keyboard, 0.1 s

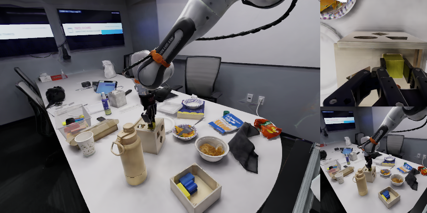R -76 390 637, 4 100 -1, -34 1 -94, 29. Camera 543, -4 42 91, 100 9 0

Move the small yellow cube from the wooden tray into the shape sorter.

> x29
